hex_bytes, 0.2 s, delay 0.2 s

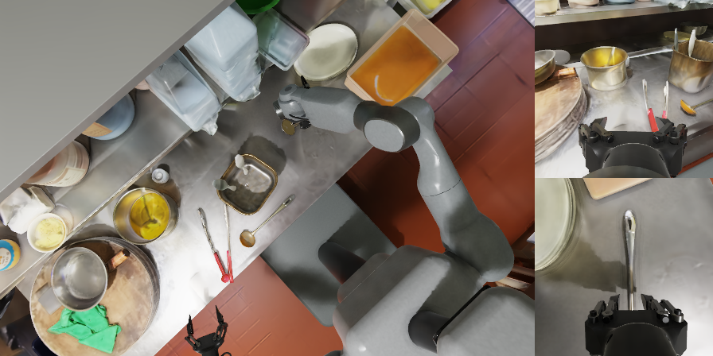R 138 1290 317, 19 98 9, 41 0 -91, 40. L -207 1149 -349, -28 58 76, 94 0 34, 89. Camera 1319, 0 100 7, 100 0 0

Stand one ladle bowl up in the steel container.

7FC7FC8328008008008E1800800800800800800000
